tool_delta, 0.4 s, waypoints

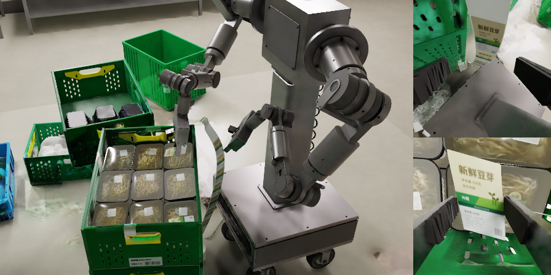R -121 1122 1555, -15 99 2, -14 -4 99, 54. L 103 1149 1635, -41 80 43, 43 -25 87, 76. Camera 1905, 0 56 83, 100 0 0

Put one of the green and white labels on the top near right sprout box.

R500501500500500500494 L490510524497502517499
